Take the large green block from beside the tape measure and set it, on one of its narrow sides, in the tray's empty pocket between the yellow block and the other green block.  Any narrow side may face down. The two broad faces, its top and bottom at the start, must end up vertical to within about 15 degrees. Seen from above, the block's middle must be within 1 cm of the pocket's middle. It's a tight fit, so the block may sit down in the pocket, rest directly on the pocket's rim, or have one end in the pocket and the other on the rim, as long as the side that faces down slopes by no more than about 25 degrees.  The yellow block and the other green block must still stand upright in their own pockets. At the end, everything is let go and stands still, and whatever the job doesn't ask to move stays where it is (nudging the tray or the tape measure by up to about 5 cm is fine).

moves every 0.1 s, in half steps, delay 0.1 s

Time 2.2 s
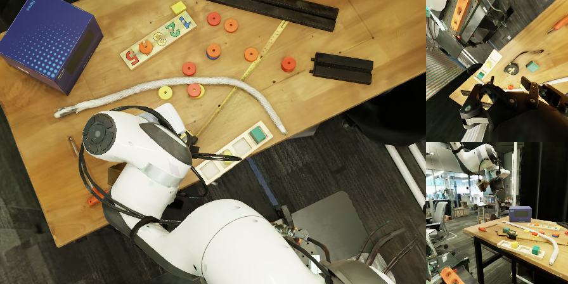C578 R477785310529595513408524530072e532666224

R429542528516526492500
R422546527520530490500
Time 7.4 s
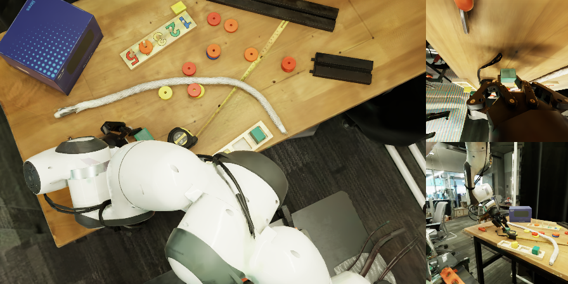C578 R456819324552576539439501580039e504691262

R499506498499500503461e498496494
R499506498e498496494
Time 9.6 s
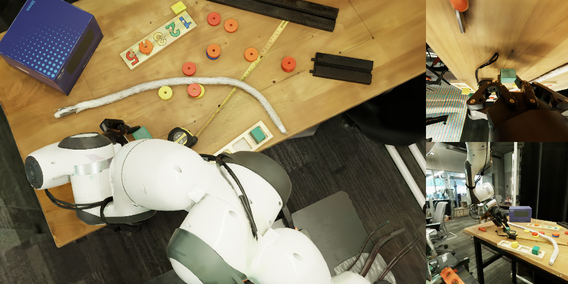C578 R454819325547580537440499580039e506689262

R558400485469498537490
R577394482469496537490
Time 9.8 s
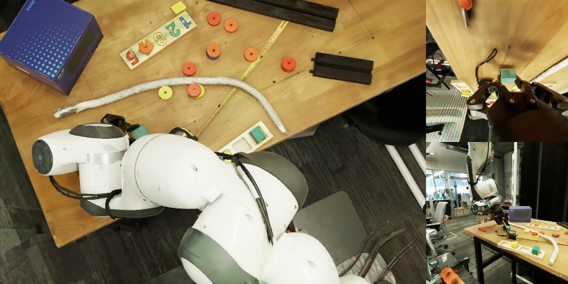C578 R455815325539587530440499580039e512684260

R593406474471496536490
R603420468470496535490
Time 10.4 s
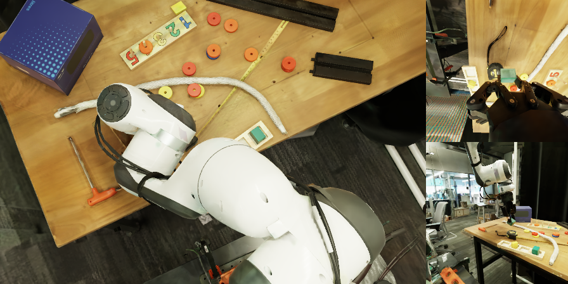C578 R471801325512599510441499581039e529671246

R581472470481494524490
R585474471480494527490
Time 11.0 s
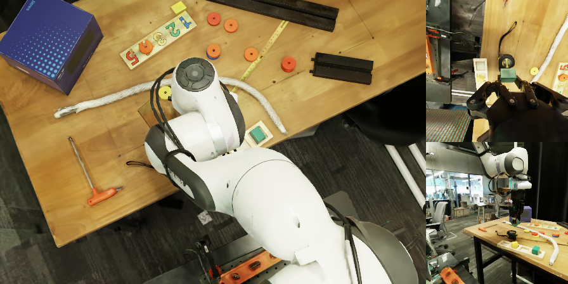C578 R488798324491600496442498581039e535667237

R573494467474492529490
R572494463471492532490
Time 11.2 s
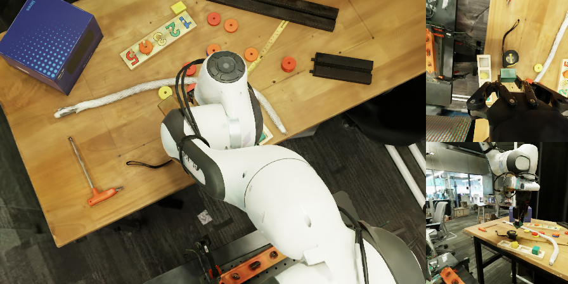C578 R494799324484598492443498582039e536667237

R551494464474492527490
R554498467473492531490
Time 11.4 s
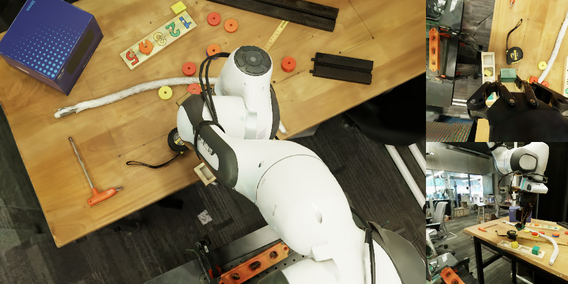C578 R501800323478597487443498582039e538667237

R550504469469492537490
R531502474473492531490
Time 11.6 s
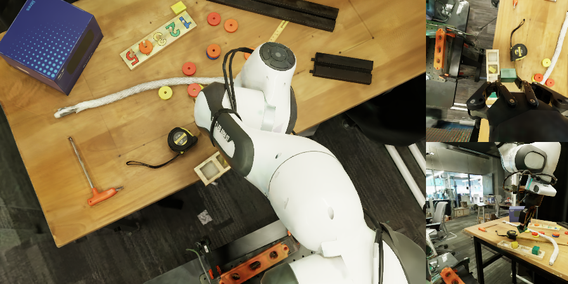C578 R506800322472594482443499582039e540667238

R530508483473492536490
R520510486473492536490
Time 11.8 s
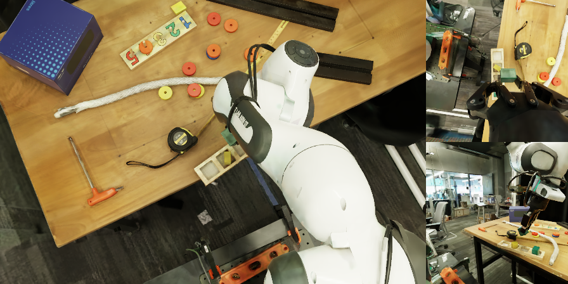C578 R513802320465590476443499582039e542668241

R512508487475492535490
R508510493475492535490
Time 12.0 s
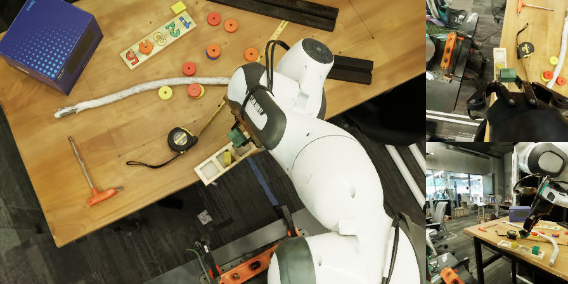C578 R515803319460587473443500582039e543669244

R500508494476492534490
R494504496476492534490
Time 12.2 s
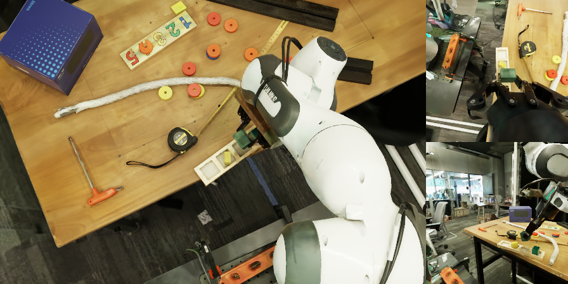C578 R518805319455584468443500582039e545670248

R490502495480494531490
R486496497484494527490
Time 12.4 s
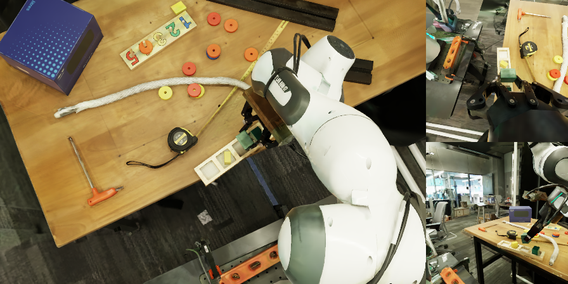C578 R519807319450579465443500582039e547672253

R482494496484494525490
R479492495484494527490
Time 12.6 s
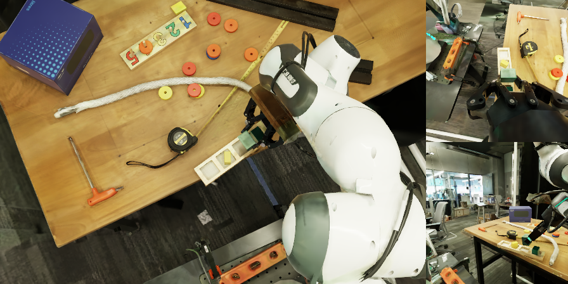C578 R520809319447576463443501582039e549674256

R479492495484494527490
R482494496484494527490
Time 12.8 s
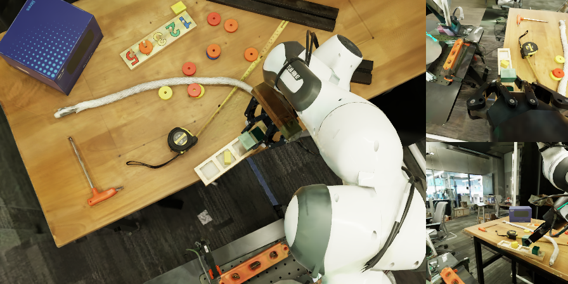C578 R520809319445573461443501582039e550676259

R482490496487494522490
R480484499490494519490
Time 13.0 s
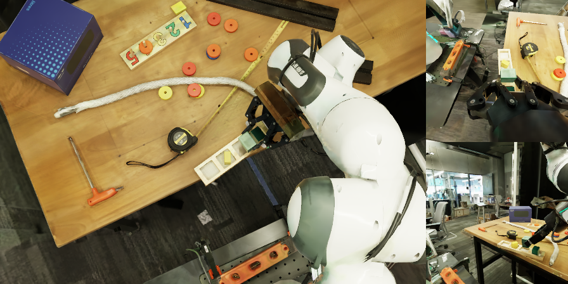C578 R520811318442570459442501582039e551677261

R478478498493494515490
R475474496495494515490
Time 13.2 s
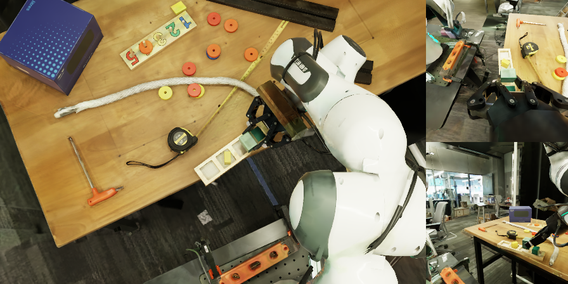C578 R521812319441569458442501582039e552678263

R477472496496494512490
R476472494496494512490
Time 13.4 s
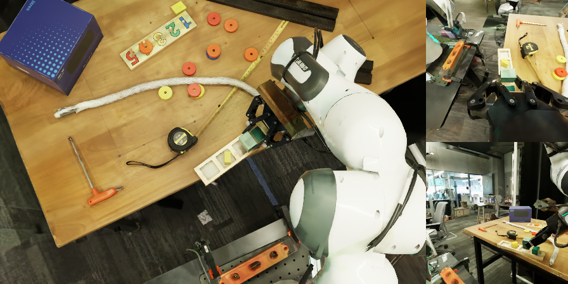C578 R520811319441568457442501581039e552679263

R481476494495496510490
R485484493496498508490
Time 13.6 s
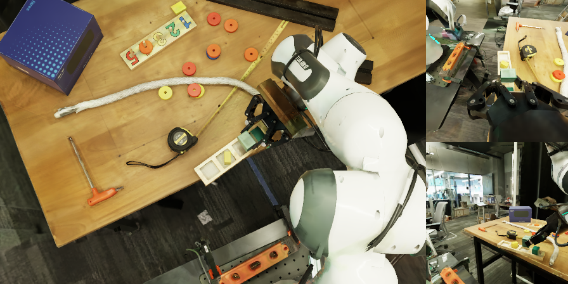C578 R519810319440567456441500581039e552679263

R489492493
R494498496
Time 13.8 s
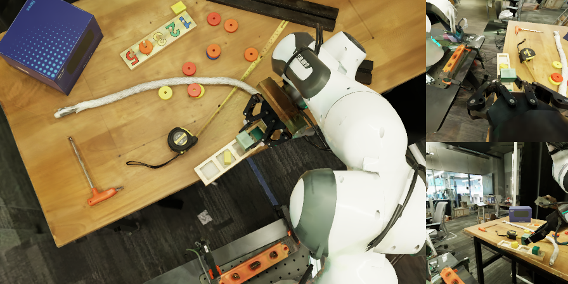C578 R518808319438565455441499581039e552679263

R497502497
hold
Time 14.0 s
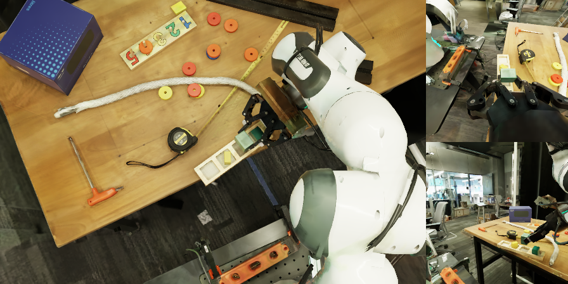C578 R518808318438564455441499580039e552679263

hold
hold
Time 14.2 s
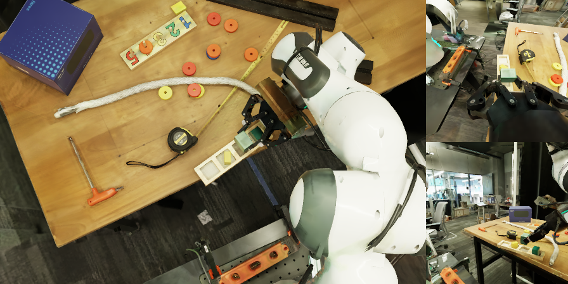C578 R518808318438564455441499580039e552679263

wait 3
R497510499
R492520496499498498490
R492528496
R493534498
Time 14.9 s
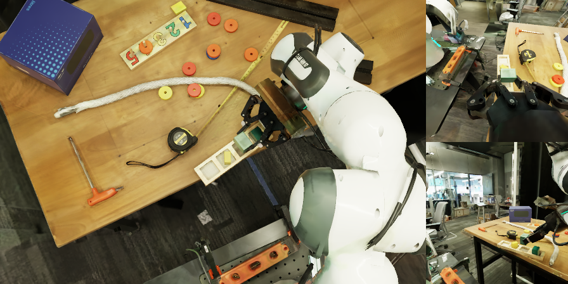C578 R517809318438564454440500580039e552679264

R498534501
R500532504
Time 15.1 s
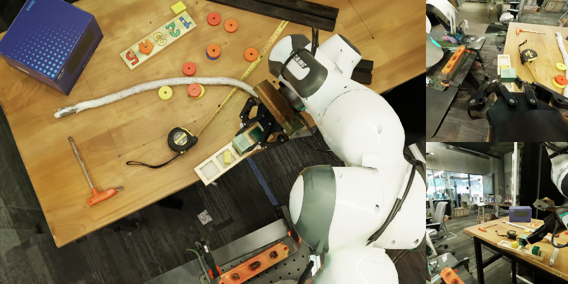C578 R516811317438563453440500580039e552680265

R502530506
R500522506
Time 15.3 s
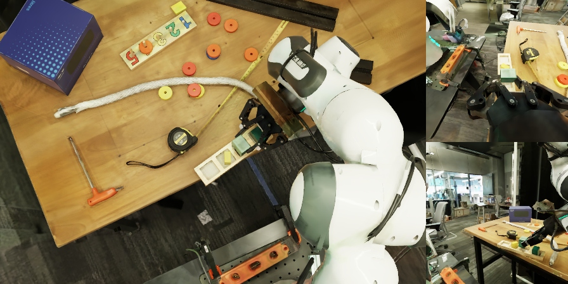C578 R516813317438563453440501580039e552681266

R501522508
R501520508
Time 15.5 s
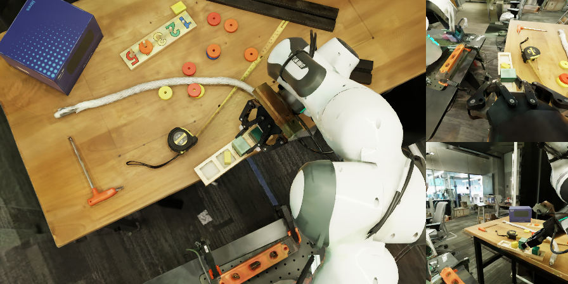C578 R516814317438563453440501580039e553681267

R501518508
R501514508
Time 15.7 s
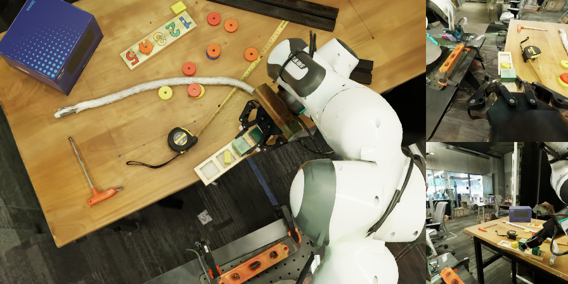C578 R516815316438563453440501580039e553682267

R499510509
R499508509
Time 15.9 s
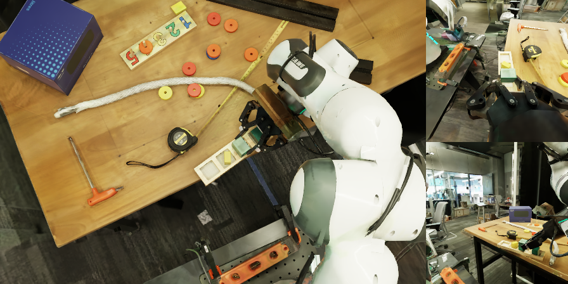C578 R516816316438563453440501580039e553682268

R500506511
R500506506
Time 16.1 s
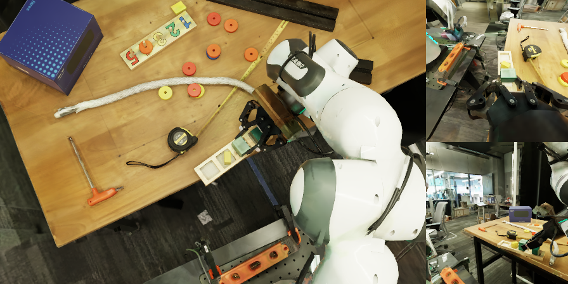C578 R516816317438564454440500580039e553682268

R500504504
R501504502
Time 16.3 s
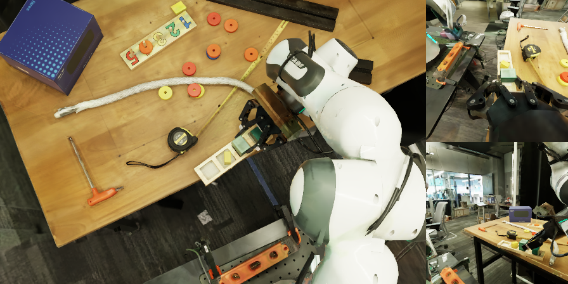C578 R516816317439564454440500580039e553682268

R501504502
R502504499
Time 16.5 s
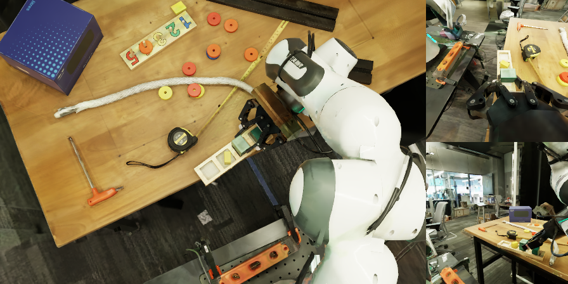C578 R516816318439564454440500580039e552682268

R502504499
R502504499
R502504499
R502504499
R502504499
R502504499
R502504499499500498520
R502504499499500498520
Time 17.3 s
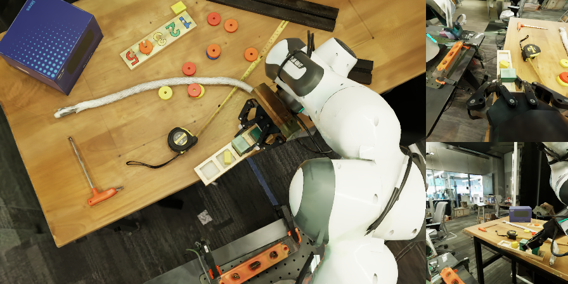C578 R516816318439564454440500580039e552682268

R502504499499500498520
R500500496498500501513
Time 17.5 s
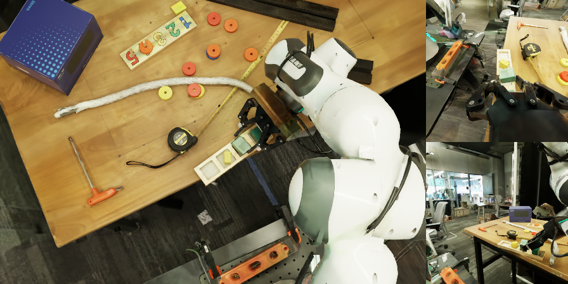C578 R516817318439565454440500580051e552682268

R501492497
R502488499
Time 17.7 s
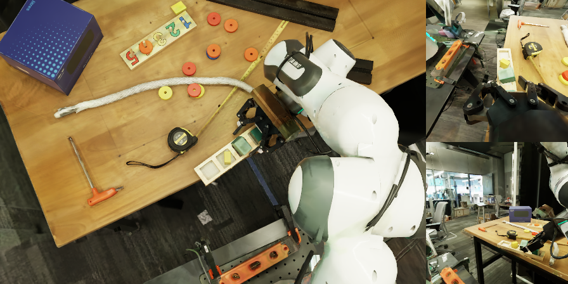C578 R516818318439565454440500580059e552683269

R502486499
R502488499
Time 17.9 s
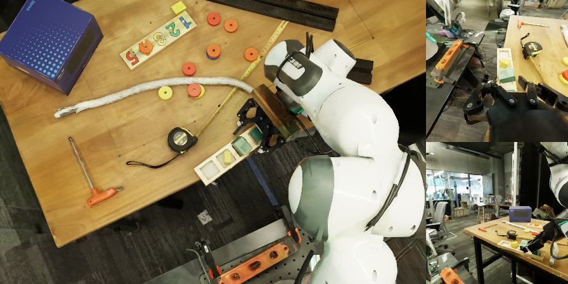C578 R516818318439565454440500580059e552683269

R501488497
R500488496
